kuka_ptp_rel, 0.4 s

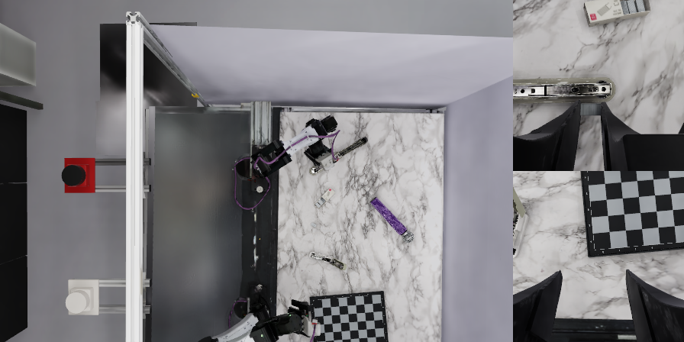R joints 26 34 43 -49 20 16, 195 -262 192, 79 1 -62, 2 -100 1, 67. L joints 32 92 53 -60 53 90, 247 329 79, 33 -73 -60, -83 -53 18, 21. Camera 52 286 1995, -3 0 -100, 100 1 -3

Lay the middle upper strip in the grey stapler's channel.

R: GRIP(68.0)
L: PTP_REL {A1 0.19, A2 0.25, A3 0.06, A4 0.04, A5 0.08, A6 -0.02}
L: GRIP(15.2)
